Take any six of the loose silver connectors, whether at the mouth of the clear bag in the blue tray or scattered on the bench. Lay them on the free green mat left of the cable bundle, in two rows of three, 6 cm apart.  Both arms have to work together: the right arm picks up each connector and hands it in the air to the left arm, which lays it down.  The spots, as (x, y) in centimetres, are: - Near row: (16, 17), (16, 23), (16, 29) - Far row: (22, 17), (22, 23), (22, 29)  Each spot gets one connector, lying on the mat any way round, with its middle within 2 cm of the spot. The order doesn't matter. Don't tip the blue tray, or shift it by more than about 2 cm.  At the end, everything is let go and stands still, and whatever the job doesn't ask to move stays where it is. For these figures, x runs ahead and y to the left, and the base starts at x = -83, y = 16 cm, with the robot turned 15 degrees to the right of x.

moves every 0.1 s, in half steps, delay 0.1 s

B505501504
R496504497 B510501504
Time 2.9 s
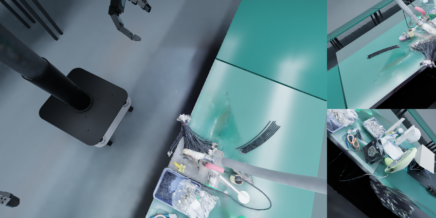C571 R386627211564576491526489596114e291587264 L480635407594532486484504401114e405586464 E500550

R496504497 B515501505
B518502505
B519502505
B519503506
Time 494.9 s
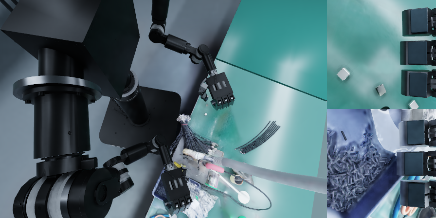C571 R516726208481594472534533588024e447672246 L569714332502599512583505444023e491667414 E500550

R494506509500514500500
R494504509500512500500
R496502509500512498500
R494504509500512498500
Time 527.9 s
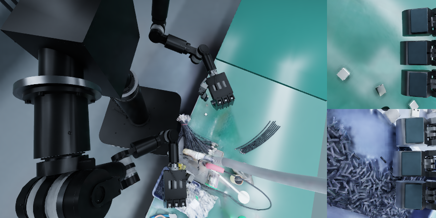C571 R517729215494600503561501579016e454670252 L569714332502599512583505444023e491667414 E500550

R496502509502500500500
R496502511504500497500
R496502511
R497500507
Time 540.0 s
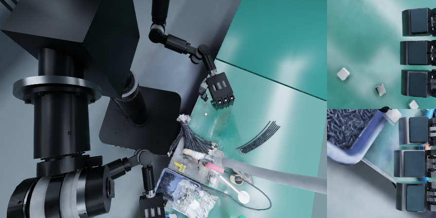C571 R496724196503598519552482584012e419667225 L569714332502599512583505444023e491667414 E500550

R500510498
R500506500
hold
hold
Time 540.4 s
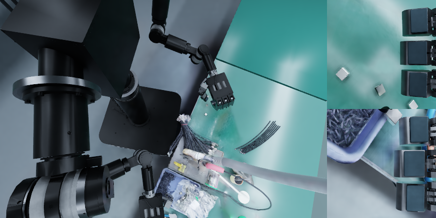C571 R496725195504598519552481584012e418667225 L569714332502599512583505444023e491667414 E500550

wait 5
R500496500
R500492500
R502496502
R503500504
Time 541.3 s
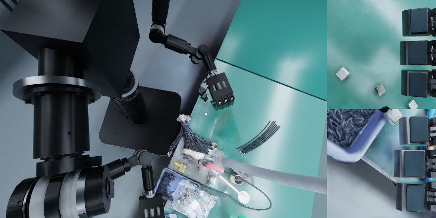C571 R496725196504598519551482584012e418667225 L569714332502599512583505444023e491667414 E500550

R503500504
R503498504
R500500502
R500504500
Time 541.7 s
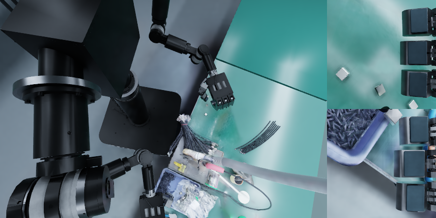C571 R496725196504598519551481584012e419667225 L569714332502599512583505444023e491667414 E500550

hold
R500502502
R500502500
hold
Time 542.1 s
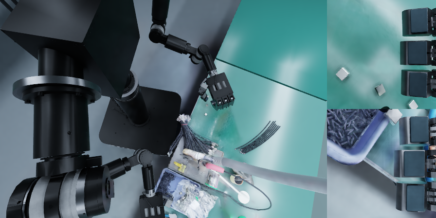C571 R496725196504598519552482584012e419667226 L569714332502599512583505444023e491667414 E500550

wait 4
R502502500
hold
R500502502
R500502500
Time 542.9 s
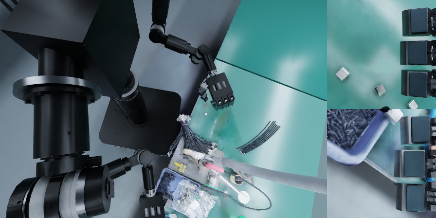C571 R496726196504598519552482584012e419667226 L569714332502599512583505444023e491667414 E500550

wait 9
R500498500
R500498502500500500508
R500500500500500500508
hold
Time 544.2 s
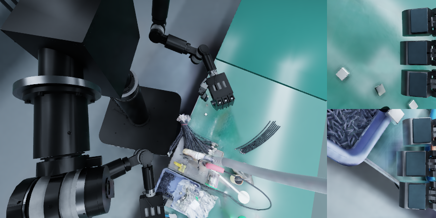C571 R496726196504598519552482584019e419667226 L569714332502599512583505444023e491667414 E500550

hold
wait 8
R500498502502500500500
R500496502504500497500
R500500500504498497493
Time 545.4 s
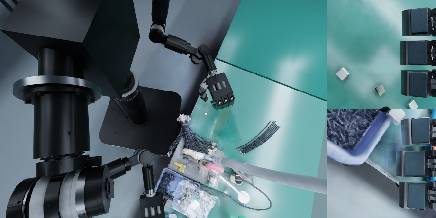C571 R496726197504598520551481584019e419667226 L569714332502599512583505444023e491667414 E500550

R500502500504500499493
R500502500504500499500
R500502500505500497500
hold
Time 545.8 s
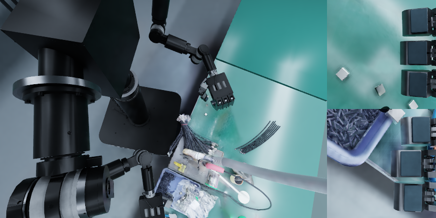C571 R496726197506597523551478583011e418666225 L569714332502599512583505444023e491667414 E500550

hold
hold
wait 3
R500494500 L500486500500500500510
R500490500 L500470502500500498510
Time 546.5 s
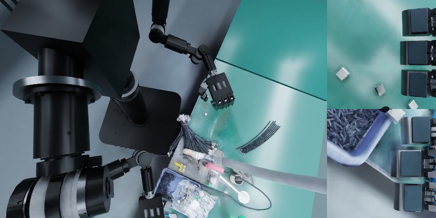C571 R496726197506597524551476583011e417666224 L569714332502599513583505444027e490667414 E500550

R492474512498498500500 L498466509502506479505
R487460523 L495466515504512460500
R499446555496484501500 L492472520506516450500
R514436585492470502500 L490476522505518444500
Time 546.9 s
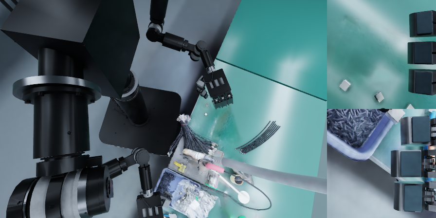C571 R495719201504597523548478585011e415665225 L569707334524596514578489439036e486668418 E500550

R525432599490464502500 L488480523504518442500
R530430604491462504500 L490480522504518442500
R533430608490460502500 L488480523505518444500
R533432609492458502500 L491480524504516442500
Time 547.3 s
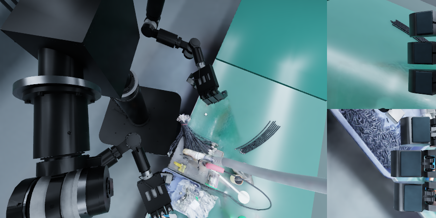C571 R500703225494599514520487597011e414666229 L567701340571570510553457427036e479670429 E500550

R531440608494454501500 L489482525504518442500
R531448608498448498500 L488482523506518443500
R529454608500442498500 L494484509506518443500
R529458608502440498500 L495488495505518444500
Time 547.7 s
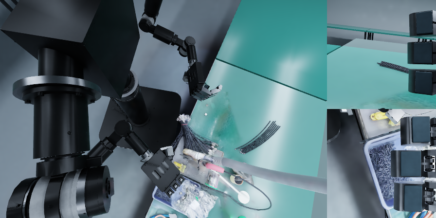C571 R506693245490599508486490599011e414666231 L566697344594535502523444420036e477671436 E500550

R533462608502440500500 L498492480504518442500
R535462607500440500500 L502492471506518441500
R551472608500444500500 L504492469506518441493
R567482606502446500500 L503492467504518442493e535502482
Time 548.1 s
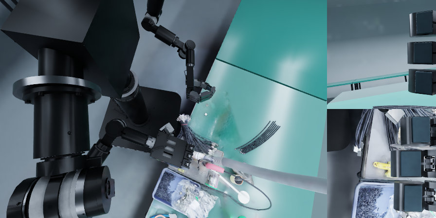C571 R514685269487599503444490582011e418667227 L566694339599489490485445418032e481671438 E500550

R578486600504454499500 L503492467505518444500e539502480
R585488594502462500500 L504490469506516441500
R594488587502482498500 L506490468506516441496
R598490577 L504492469506518441500
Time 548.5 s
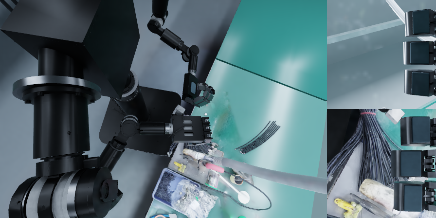C571 R531682290487599499421490561011e434671232 L566691332581447476452463420027e490671435 E500550

R602488575502506500500 L502494463505514454500
R603488572502508500500e586486598 L499494457503510467500
R594490570500508500500 L494494450502506481500
R588494567500508500500 L488496445
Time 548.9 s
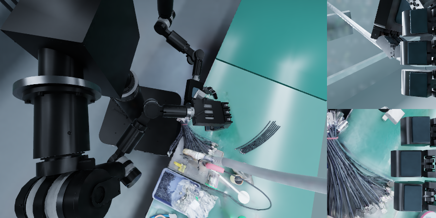C571 R552681305487599499424490564011e452671251 L566690324558425467436484425025e498671431 E500550

R566500560502508498500 L490488461
R544510552500508498500 L494478479
R529508539 L496480491
R518504527500504500500 L500484498
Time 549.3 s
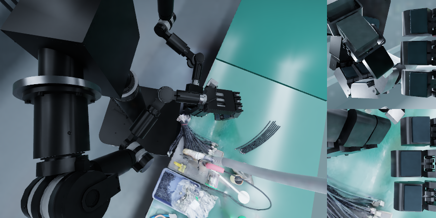C571 R565683317487599500427490568011e464666264 L564688317557425466436485425025e499670426 E500550

R509500514 L500492498
R501500504e512498498
Re509502492
hold
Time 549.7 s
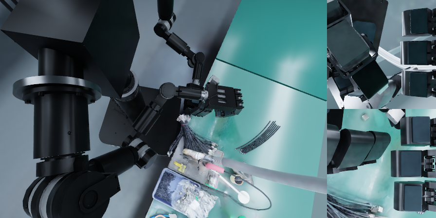C571 R566683320487599500428490569011e466664266 L564686316557425466436485425025e498670426 E500550

hold
hold
L498496500
L496494501
L496492501
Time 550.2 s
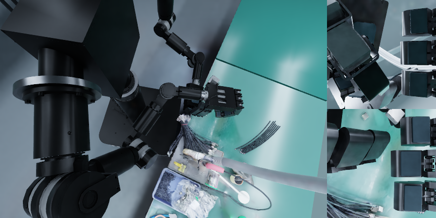C571 R566683320487599500428490569011e467664266 L564686316557425466436485425025e498670427 E500550

L496488499498500500500
L496490499
L498494500
hold
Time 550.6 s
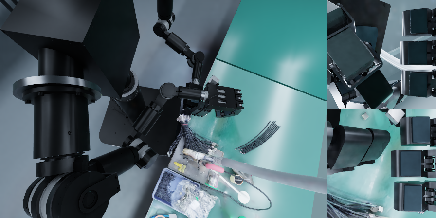C571 R566683320487599500428490569011e467664266 L563684316557425467436484425025e497670427 E500550

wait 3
L502498500
L502496500
L500494500
L500490498
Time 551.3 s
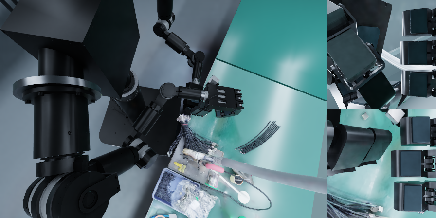C571 R566683320487599500428490569011e467664266 L563683316557425467436484425025e497670427 E500550

L500492498
hold
hold
hold
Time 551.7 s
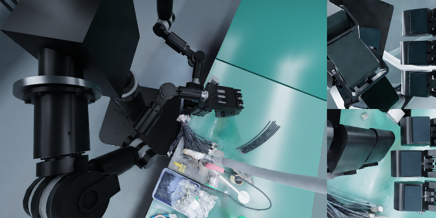C571 R566683320487599500428490569011e467664266 L563682316557425467436484425025e497670427 E500550

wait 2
L500500500502500500493
L502500502502498500493
L502500502502500500494
L500500502502500500492
hold
